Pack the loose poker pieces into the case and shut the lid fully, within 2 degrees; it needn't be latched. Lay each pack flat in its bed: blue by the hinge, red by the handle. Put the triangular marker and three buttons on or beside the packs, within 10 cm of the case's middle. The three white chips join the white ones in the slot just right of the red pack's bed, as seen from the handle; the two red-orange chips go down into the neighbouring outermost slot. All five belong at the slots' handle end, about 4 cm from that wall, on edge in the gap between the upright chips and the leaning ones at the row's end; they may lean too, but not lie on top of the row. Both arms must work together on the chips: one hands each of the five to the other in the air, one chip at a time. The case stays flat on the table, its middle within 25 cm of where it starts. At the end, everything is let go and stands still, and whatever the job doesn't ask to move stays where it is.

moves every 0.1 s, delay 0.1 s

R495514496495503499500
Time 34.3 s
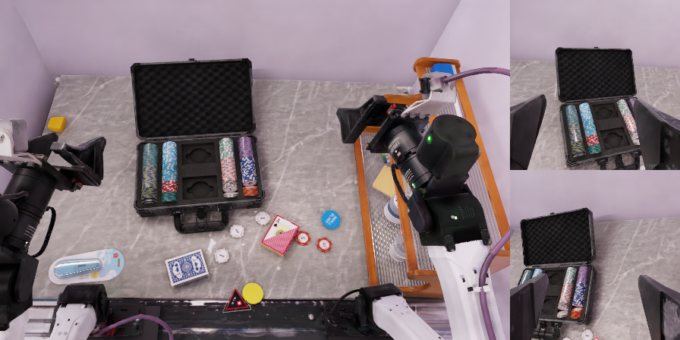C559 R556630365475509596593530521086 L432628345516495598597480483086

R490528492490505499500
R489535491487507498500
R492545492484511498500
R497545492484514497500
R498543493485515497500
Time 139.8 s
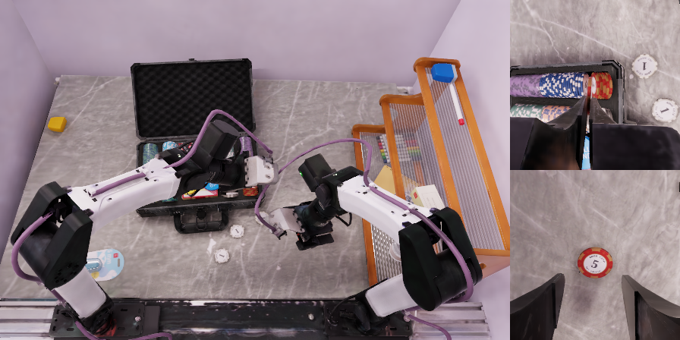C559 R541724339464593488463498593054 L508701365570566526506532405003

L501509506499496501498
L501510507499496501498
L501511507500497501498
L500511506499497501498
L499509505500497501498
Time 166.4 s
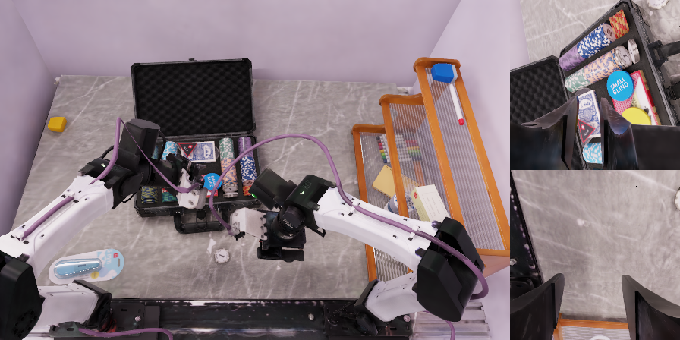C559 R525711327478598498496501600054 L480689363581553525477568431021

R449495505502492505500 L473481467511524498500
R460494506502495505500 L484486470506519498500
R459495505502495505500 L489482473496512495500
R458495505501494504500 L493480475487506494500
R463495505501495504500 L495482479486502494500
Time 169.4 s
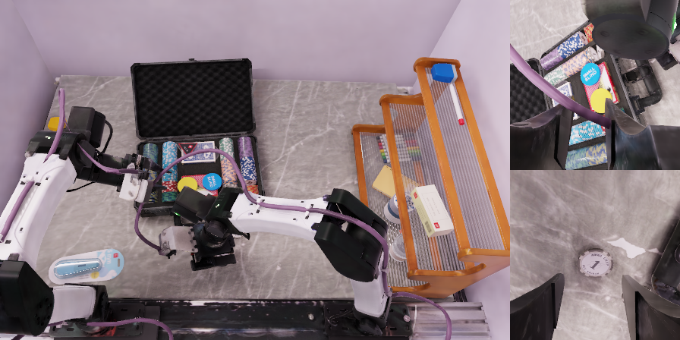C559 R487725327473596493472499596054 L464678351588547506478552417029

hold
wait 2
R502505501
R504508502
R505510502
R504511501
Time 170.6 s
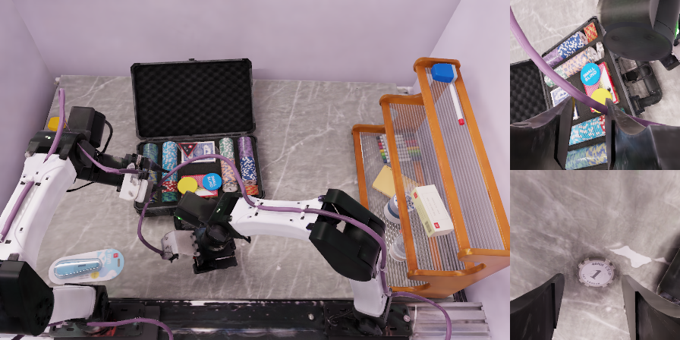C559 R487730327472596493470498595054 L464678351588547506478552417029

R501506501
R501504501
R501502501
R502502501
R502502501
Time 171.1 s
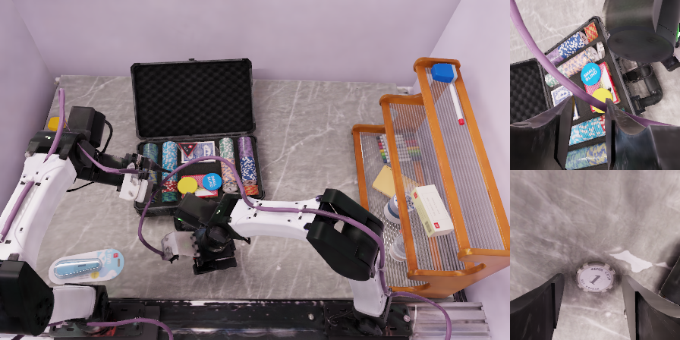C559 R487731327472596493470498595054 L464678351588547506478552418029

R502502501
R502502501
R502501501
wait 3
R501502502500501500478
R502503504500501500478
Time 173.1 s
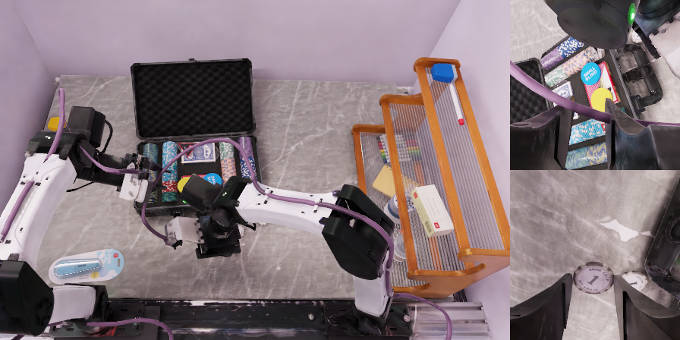C559 R491721331471595490473502596038 L464678351588547506477552418029

R515460516492497514490 L519507498513507500500
R515464514491495516490 L520509499515506500500
R514464513490494517490 L520508503516505500500
R511464510492494517490 L518509504514504501500
R514459516492495519490 L521508504515506501500
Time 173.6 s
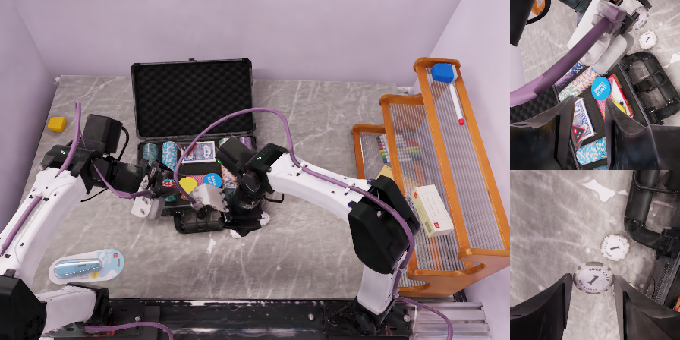C559 R500712341457588480475510596038 L472680349589546504469565431029

R513456517492494521490 L521508506517505501500
R509458512493494519490 L518509505515504500500
R509459513492495519490 L521510503517505500500
R507462510490494518490 L523507505520506500500
R493464503490494514490 L530510506521507500500
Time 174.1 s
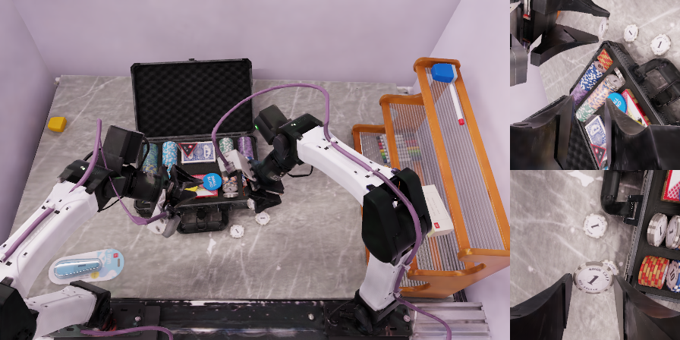C559 R507703352441577474473512595038 L481683348588547503462576448029

R480466498492495510490 L534512506521507500500
R479474490494495507490 L534514509517504500500
R483479485495496505490 L531515512512501500500
R491485486495498503490 L527515514507498499500
R494488490496499502490 L521513513504496499500
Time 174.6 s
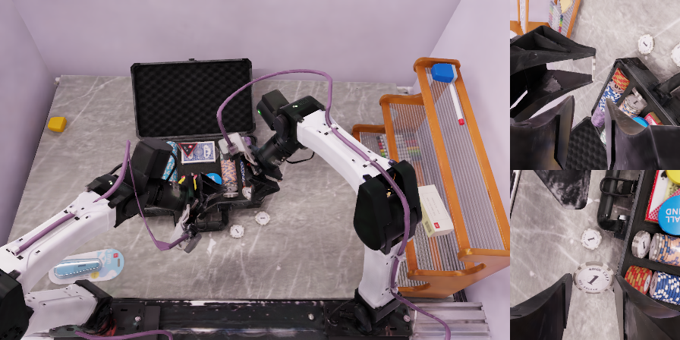C559 R504696355436570468468514594038 L494688347589546501456584468029

R495488491497499502490 L516511511502496499500
R495488492497499502490 L513509509501496499500
R495489494498499502490 L511510508500496499500
R496492495 L509510507500496499500
R497496496 L508511506499497500500
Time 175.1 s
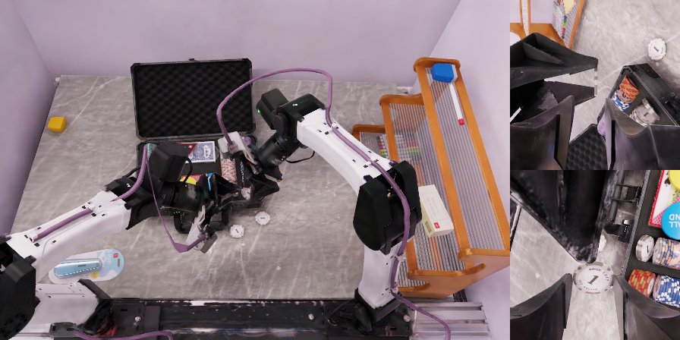C559 R503694353435568466467515593038 L500690349589546504457586471029

R500499498 L507511505499497500500
L507510505499497500500
L506508504
L503507504
L501507504
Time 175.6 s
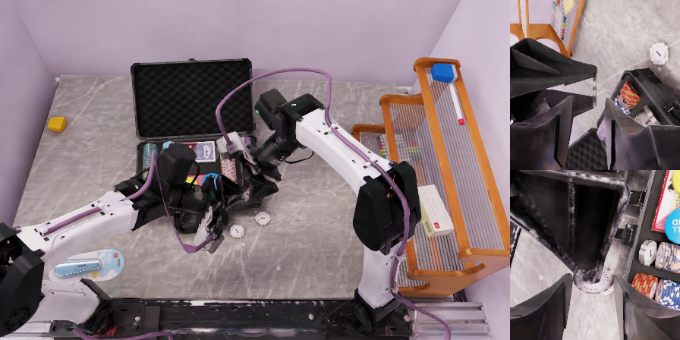C559 R503693352435567465466516593038 L503692349589546504457586471029

L499507504
L499508503
L499508503
L499508502
L499507502
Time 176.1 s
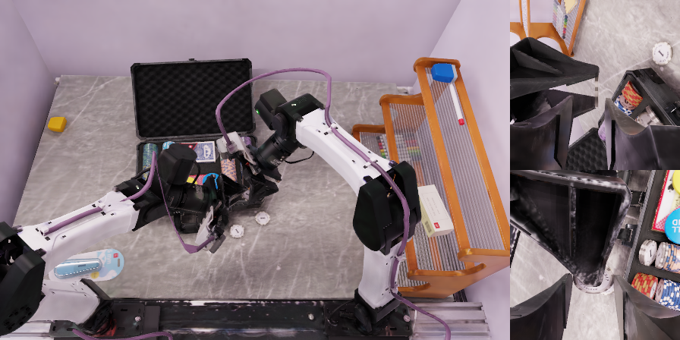C559 R503693352435567465466516593038 L503692350589545505458586471029

L499504502
hold
hold
hold
hold
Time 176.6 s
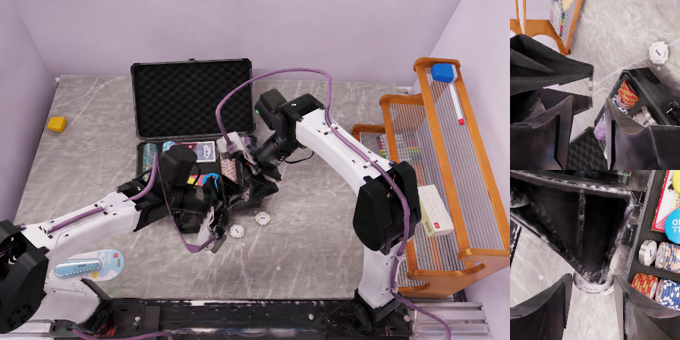C559 R503693352435567465466516593038 L503693350589545506458586469029

hold
L502502499500500500481
L504502499500500500481
L503502499500500500475
L502501500500500500488
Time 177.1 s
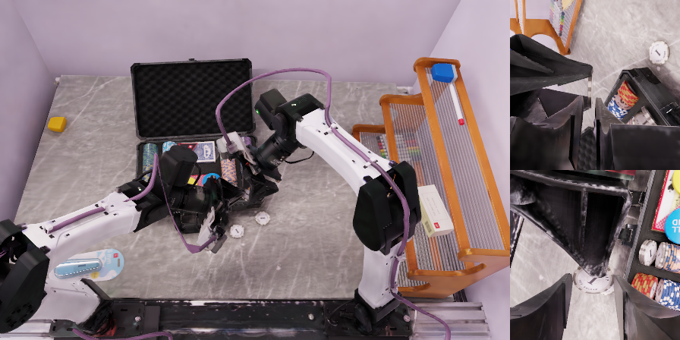C559 R503693352435567465466516593038 L504694350589545506458585469008

R500500500500500500505 L500499500500500500494
hold
R500500500500500500517
R500500500500500500516
R500500500500500500514
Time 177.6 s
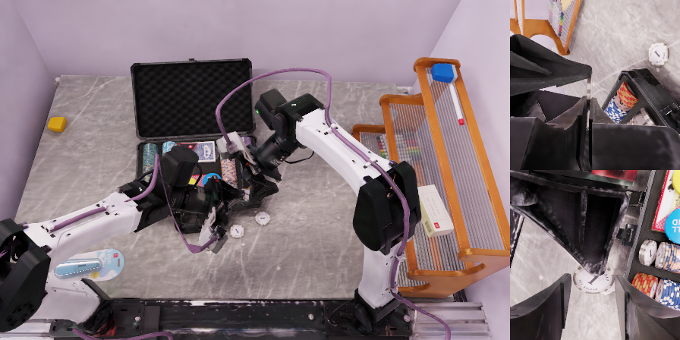C559 R503693352435567465467516593047 L504694350589546506458585469003

hold
R513505501
R526510502
R534514500500505498500 L499500502496496500498
R538515497501508496500 L497501505491491501498
R532511491503513494500 L495502507487486501498
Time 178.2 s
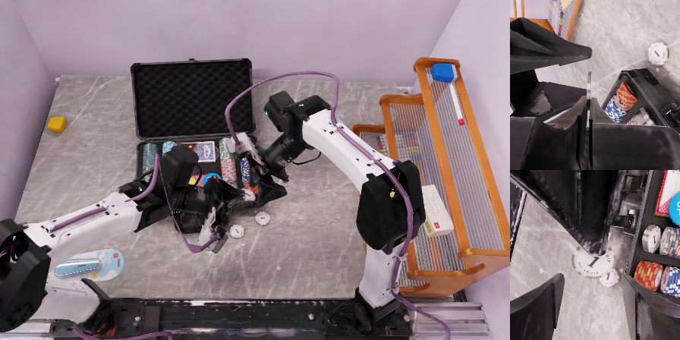C559 R509696353435568466470519594054 L504694350589546507459585467003

R526507492506517493500 L495502508485484501498
R524509493506521491500 L495500508484483501498
R523511496505524490500 L495499509483482501498
R523513499504526489500 L495497510483481501498
R523515500504527488500 L495495511483481501498
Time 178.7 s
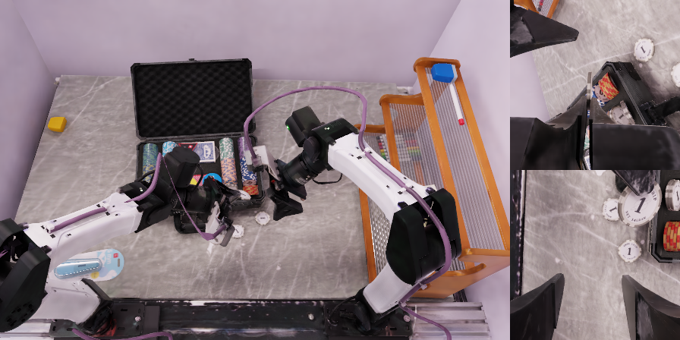C559 R518698346435574481490517598054 L501697352585550514464576446003

R524515500504528488500 L495495511483481501498
R524515499504528488500 L495497511483481501498
R524515498504528488500 L495499510483481501498
R523515498504527488500 L495499510483481501498
R523515497504527488500 L495498509483481501498
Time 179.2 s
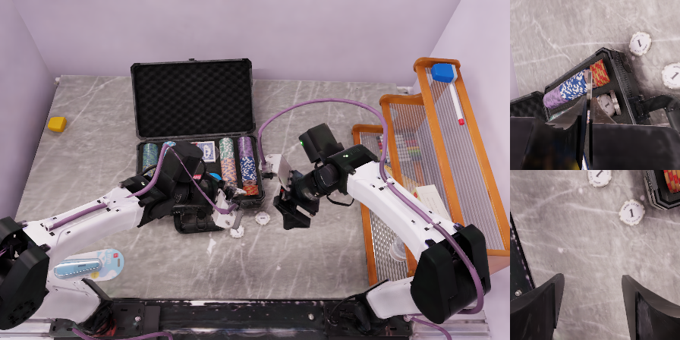C559 R526701343441581500520514597054 L499697355581555521475565428003

R524515497504527488500 L495497510483481501498
R525516497504528487500 L495497510483481501498
R526515498504528487500 L495498509483481501498
R526516498504529487500 L494500509484481501498
R527516498504529487500 L494501509484482501498
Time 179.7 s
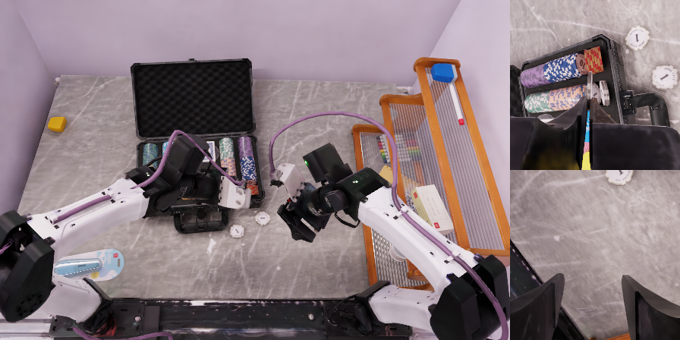C559 R535704338456588518551507586054 L497699358574562526493546412003

R520513501504522490500 L494504510486483501498
R514509504504515493500 L495506511487485500498
R509507506503509495500 L496504510491489500500
R507508505503505496500 L496503510495492499500
R505507505502503497500 L498500511498494499500
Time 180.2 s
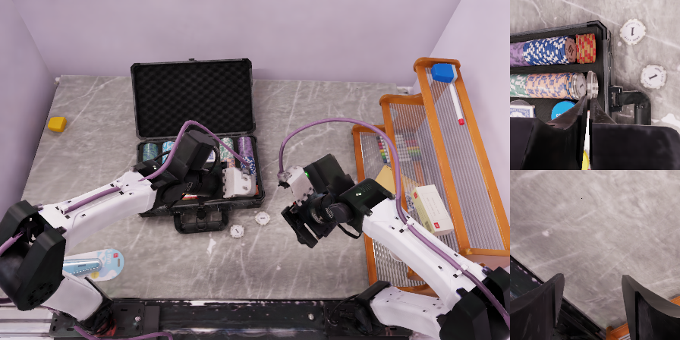C559 R539706337467590527567502575054 L496703359568568526506531405003

R505507504502502497500 L499500512500496498500
R503505504502502498500 L499502512501497498498
R502504504 L500503513502497498498
R500502503 L500503512502497498498
R499500502 L500504510502498498498
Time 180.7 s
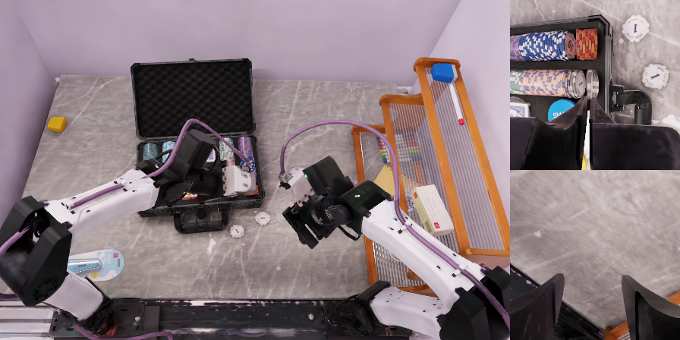C559 R541707337470591529569499573054 L495705361567569527508529405003

L499504508
L498502508
L498500507
L498499507
L499499506
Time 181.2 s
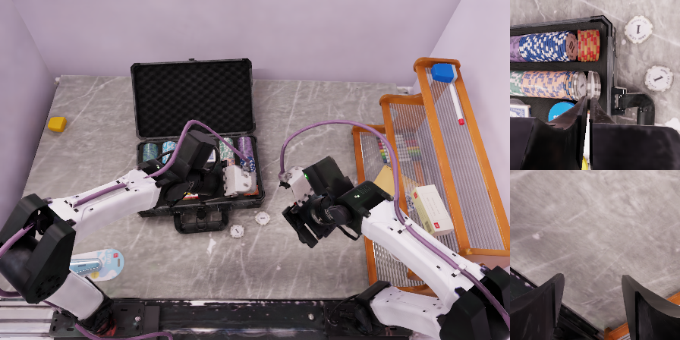C559 R541707338470591530569499573054 L496706362568568528509530405003

L499500506
L499500505
L499501503
hold
hold
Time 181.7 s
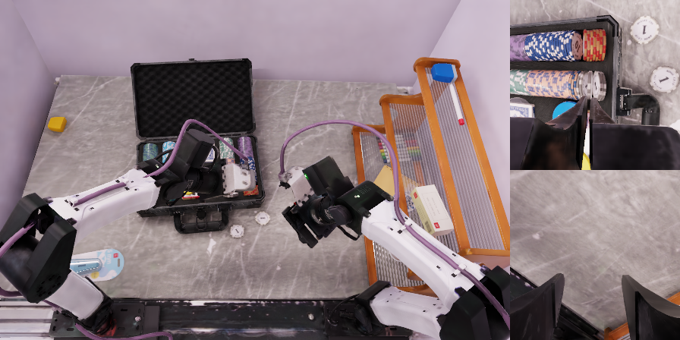C559 R541707338470591530569499573054 L495706363568567529510531405003

hold
hold
L499509502
L499518505
L499525507
L500526508
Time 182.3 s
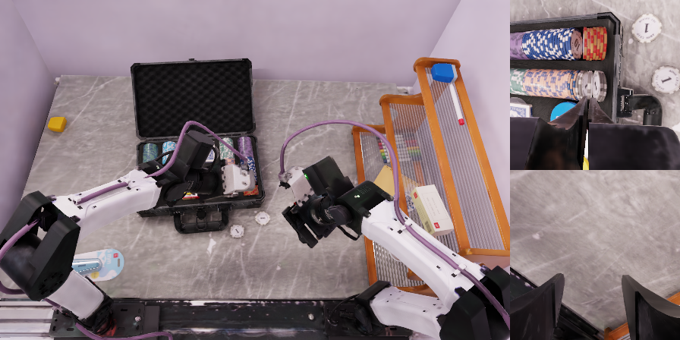C559 R541707338470591530569499573054 L495710364567568529511530405002

L502519508
L503514507
L503512504
L502511503
L501507501500502500514
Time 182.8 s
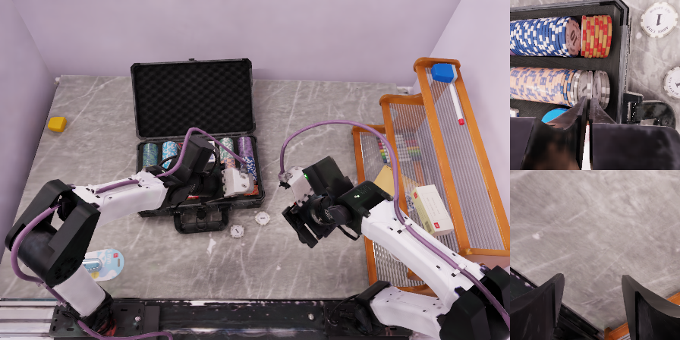C559 R541708338470591530569499573054 L495717367567568530513530405003

L501503500501502500506
L500502500500502501505
L500502499
L500490495
L501479491
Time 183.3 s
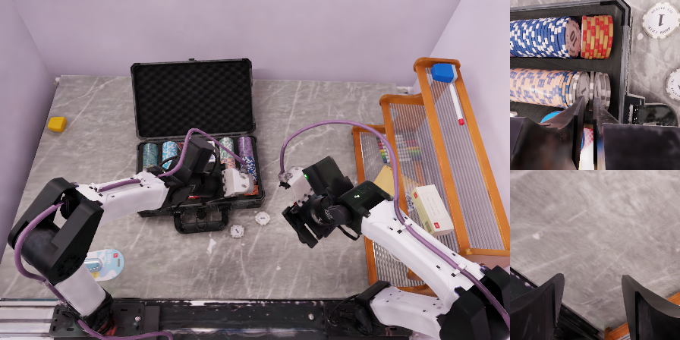C559 R541708338470591530569499573054 L495718367568567530513530405007

L501467488
L501456484
L495453484506508499500
L490456485512513498500
R489500503 L484463485516518498505
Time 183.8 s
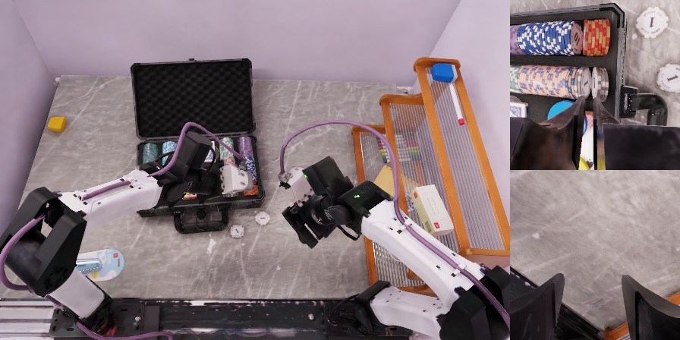C559 R541708338471591530569499573054 L494710365568567530511532406007

R478501505 L480470483518522499505
R469501507 L478476482518523500507
R466501510 L480475480519525500500
R466499514503503502500 L482474479519526499505
R465498515504504503500 L483474479519527499500
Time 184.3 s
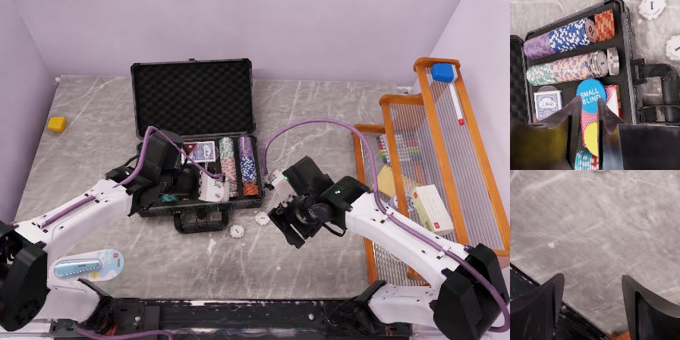C559 R532709337471592526566500575054 L485699362575559531495551414015

R464498515504504503500 L483475478519528499505
R464499515504504503500 L483477476519528500500
R464499515503503503500 L484478474518528499506
R464499515503503502500 L485477472518529499500
R464499514503503502500 L486476472514526497506
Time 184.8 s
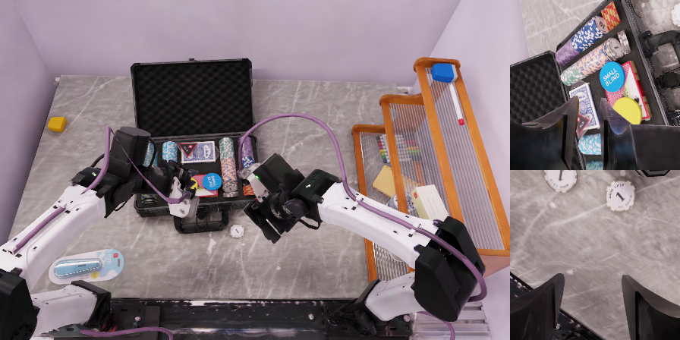C559 R519709341471592526566500575054 L476691360581553525475570432021

R464499514503503502500 L487473473510524496500
R466500513503503502500 L490469475500516493505
R468502513503503502500 L492470476490510492500
R470503512503503502500 L495476476480504492500
R470503511503503502500 L495482476473501492500
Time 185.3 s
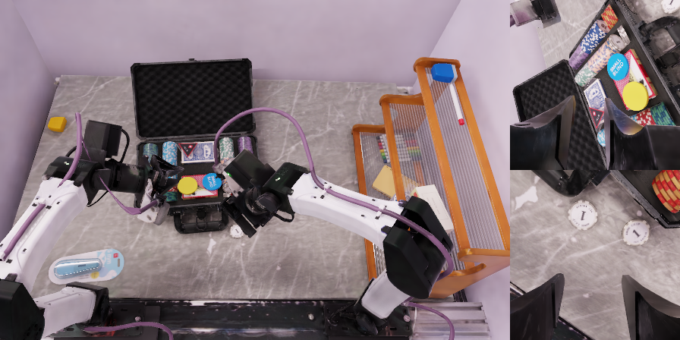C559 R507710344471592526566500575054 L468684356585550516468574441027

R473511511503503502500 L498487477478501493500
R476517511503503502500 L501489479484501494500
R482520510503503502500 L504491481490502495500
R488520509503503502500 L505490485494503495500
R492516508503502503500 L505489487495503495500
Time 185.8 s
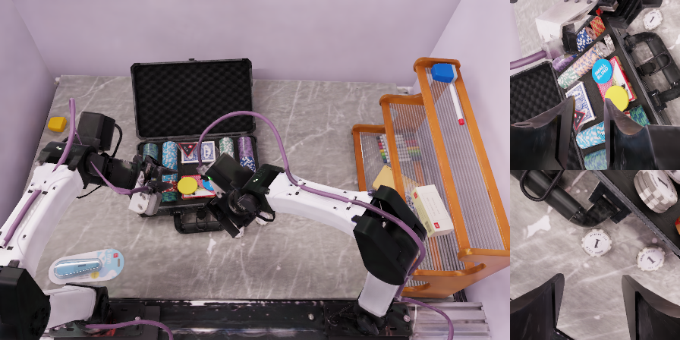C559 R498716345472592526567499574054 L466682354586550509471564429028

R495515506503502503500 L505489489496502495500
R499517504502502501500 L504490491497502496500
R502520502 L503493494498501498500
R503520501 L502495496
R504519501 L501497498
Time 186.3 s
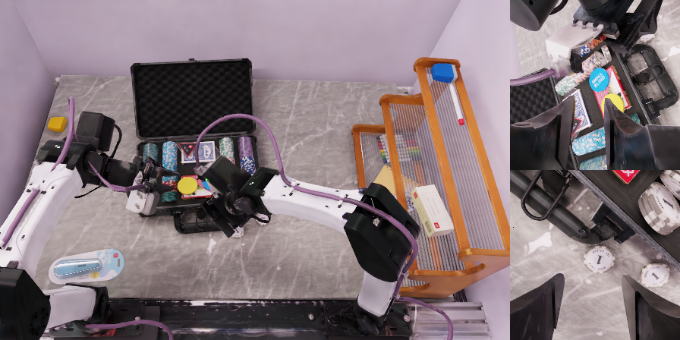C559 R496719347469591528567500574054 L467680351588547506472562427028

R504518501
R503516501
R504513501
R504510501
R504509500
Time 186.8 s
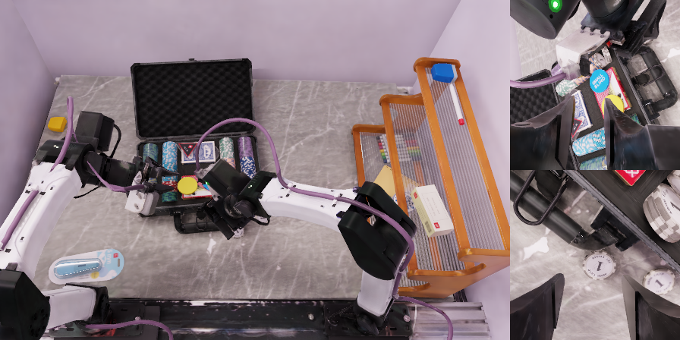C559 R495723347469591528568500574054 L467679351588547505472562427028

R505509500
R505509500
R505507500
R503504500
hold
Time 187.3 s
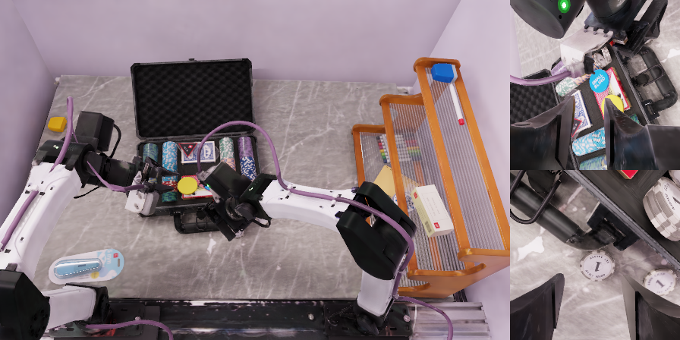C559 R497725347470591529568499573054 L467679351588547506472562426028

hold
hold
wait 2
R502505500
R503509500
R504511500
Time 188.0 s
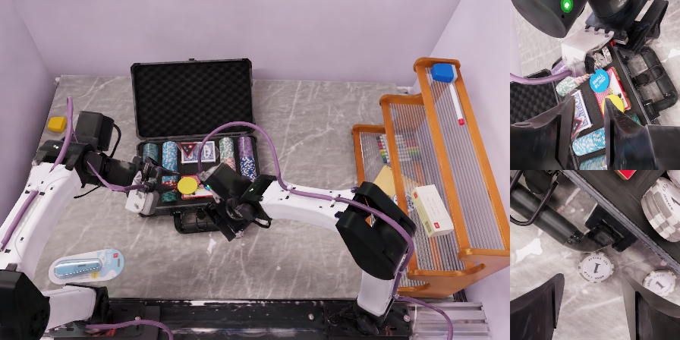C559 R497725347470591529569499573054 L467679351588546506472562427028

R502511500
R499510501
R498510502
R498508502
R499507502
